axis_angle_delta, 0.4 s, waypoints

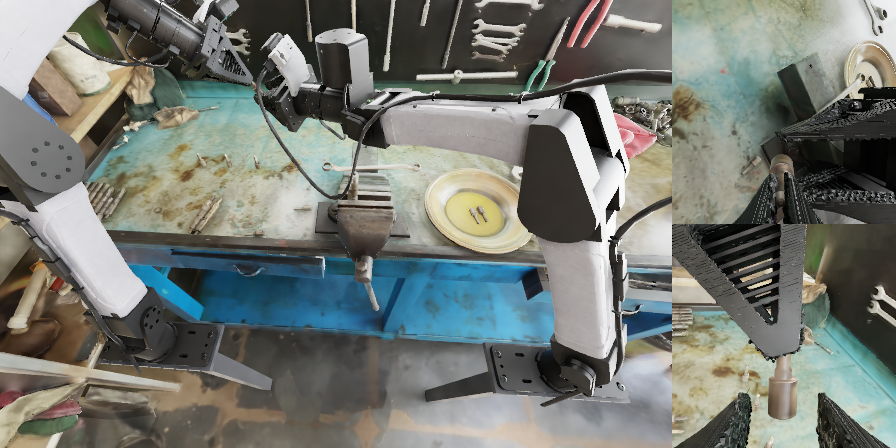R 401 178 269, 43 89 -16, 90 -40 19, 35. L 404 208 298, 26 -65 -72, -44 -74 51, 6. Camera -87 2 563, 56 6 -83, 7 -100 -3

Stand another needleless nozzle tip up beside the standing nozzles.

right position: -1.2 -4.9 0.6; rotation: -0.27 -0.22 -0.94 2.6; gripper: 3.6
left position: 2.5 3.1 -2.2; rotation: 0.79 -0.04 0.61 3.7; gripper: 0.0
